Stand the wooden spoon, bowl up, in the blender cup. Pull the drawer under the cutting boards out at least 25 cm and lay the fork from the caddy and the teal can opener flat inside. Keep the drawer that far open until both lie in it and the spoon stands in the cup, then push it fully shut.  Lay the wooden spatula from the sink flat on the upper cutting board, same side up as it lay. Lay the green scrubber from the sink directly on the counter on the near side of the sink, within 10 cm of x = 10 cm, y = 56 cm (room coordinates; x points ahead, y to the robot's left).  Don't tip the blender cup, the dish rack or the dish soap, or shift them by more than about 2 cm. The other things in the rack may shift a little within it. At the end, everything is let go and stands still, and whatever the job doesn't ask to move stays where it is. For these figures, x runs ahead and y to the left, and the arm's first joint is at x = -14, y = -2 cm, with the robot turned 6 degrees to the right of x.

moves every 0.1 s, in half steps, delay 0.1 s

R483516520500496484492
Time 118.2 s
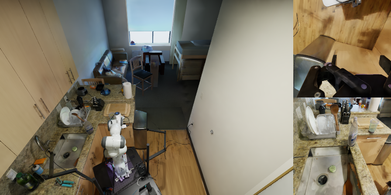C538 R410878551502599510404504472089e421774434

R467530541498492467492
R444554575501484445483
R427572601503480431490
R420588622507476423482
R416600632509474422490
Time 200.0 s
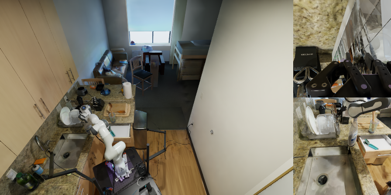C538 R256872630462575554408477468028e359815510

R500500500500500500473
R500498500500500500482
R500500500500500500492
R500500500500500500495
R500500500500500500495
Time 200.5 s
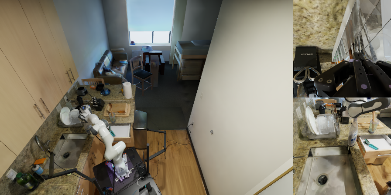C538 R256872630462575554408477468006e359815510

R500500500500500500495
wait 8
R500468500
R500436500
R501398502
R501362504
R498344500
R501350496
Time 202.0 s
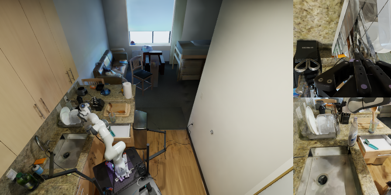C538 R256857632463575555408478469005e360813509

R533374490489502501495
R561398488481506503495
R612448480466514506495
R649486471455522507495
R673518459446526509495
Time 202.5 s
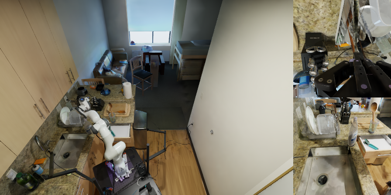C538 R268839632467580550406474479005e365807508

R683534443442528510495
R683542428439530512495
R679542417439530512495
R675542411441532512495
R673542411443532515495
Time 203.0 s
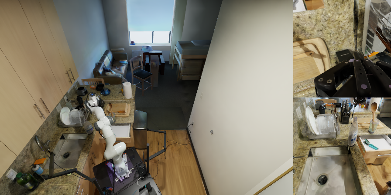C538 R303846629473592527406469510005e379794506

R670544412445534515495
R670546414447536516495
R667550416449540516495
R663552417451542517496
R656558413452546517496
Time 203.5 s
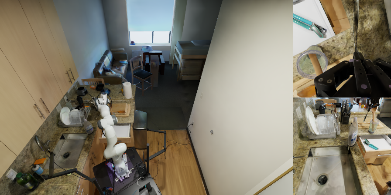C538 R337855620471596503414473543005e391786503

R650562412454548518496
R639574407460554519496
R627584402466558520496
R608604399475566518496
R591620401484572517496
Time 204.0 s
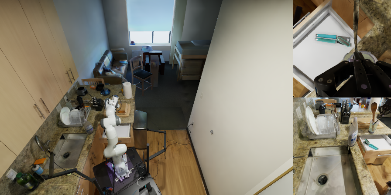C538 R366871609463592490436482575005e400782500

R577636412488576514496
R573644421489576512496
R577650441489576512496
R580652458489576510496
R583654481487574509496
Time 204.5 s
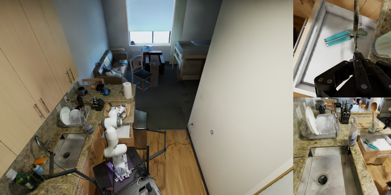C538 R382898599455589500477488596005e404781498

R585658498486574507496
R576660511488566507496
R568660517488560505496
R550648513491548504496
R534634513495536503496
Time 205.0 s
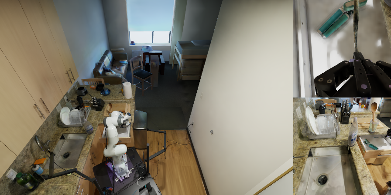C538 R396927599454588510517498599005e405788509

R519612513500526502496
R511594513501520502496
R508570510504514501496
R508552510504510501496
R506534508506508501496
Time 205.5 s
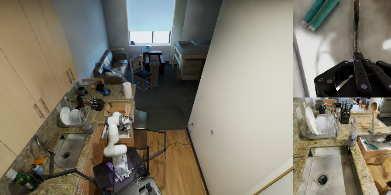C538 R398944600454588512529502596005e404798519

R505524505506506501496
R503514503506504500496
R503508503506504500496
R502504500506502500496
R502502500506502500496
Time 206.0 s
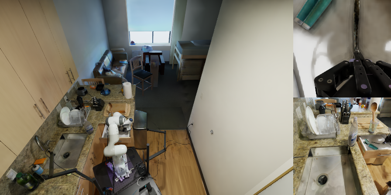C538 R399947601454588513531503595005e405801521

R502504499506502500496
R502504499506502500496
R503504497504502499530
R504502493502500499530
R502500492500500500527
R500498492500500500518
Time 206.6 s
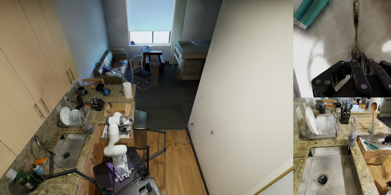C538 R399947601454588515532500595025e406801522

R500496494500500500509
R499496496
R499494498
R499494498
R499494498
R499494498
R498496500
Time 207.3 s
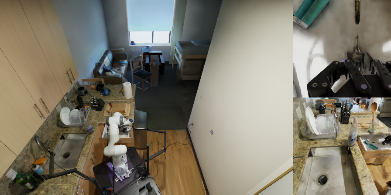C538 R399947601454588515532500595034e406801521

hold
hold
hold
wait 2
R499466498500498500500
R500430494500496498500
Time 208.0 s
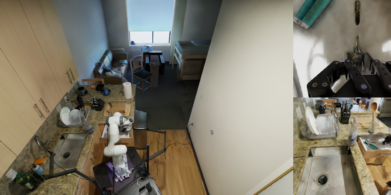C538 R399947601454588515532500595034e406798519

R494396468505478495500
R488372439510460492500
R482380407513442489491
R478396383516428485491
R477420369518420484489
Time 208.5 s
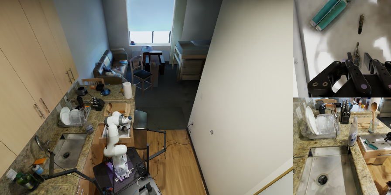C538 R397929594456589513509489599025e406788508

R480436365518416484500
R483450368519416482493
R486458373519416482500
R487468377519416480493
R488476384520416478500
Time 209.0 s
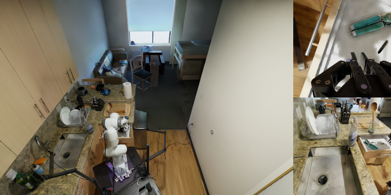C538 R392920572461592503457479588017e406777491

R487490386520416478495
R486502389522416479500
R488522392520416478500
R489536394520416476500
R491560403519418474500
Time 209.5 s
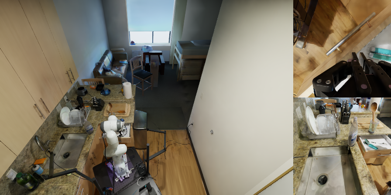C538 R389923552473596497417478552012e406773480

R492580409517418471500
R497598429516426469500
R501612447514434468500
R501604488513450472500
R501596523514462477500
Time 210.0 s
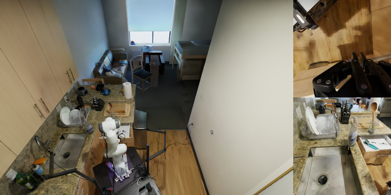C538 R389937537492600501401492509012e400775484

R497568561512478484500
R493546587512488493500
R489530617517494498500
R491520636521498499500
R492516647525500500500
